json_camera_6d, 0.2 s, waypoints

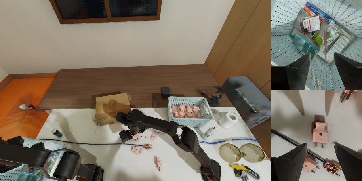R -4 286 758, 1 63 78, 87 -39 29, 46. L -507 330 539, -17 64 75, 88 -25 41, 40. Camera 817, -3 -66 -75
{"right": {"position": [-0.004, 0.286, 0.758], "rotation": [-0.485, -0.676, 0.554, 0.874, -0.386, 0.294], "gripper": 0.046}, "left": {"position": [-0.507, 0.330, 0.539], "rotation": [-0.453, -0.728, 0.514, 0.875, -0.253, 0.413], "gripper": 0.040}}

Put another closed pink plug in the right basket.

{"right": {"position": [-0.004, 0.285, 0.758], "rotation": [-0.481, -0.677, 0.557, 0.877, -0.378, 0.297], "gripper": 0.046}, "left": {"position": [-0.507, 0.330, 0.539], "rotation": [-0.452, -0.729, 0.514, 0.875, -0.253, 0.412], "gripper": 0.040}}
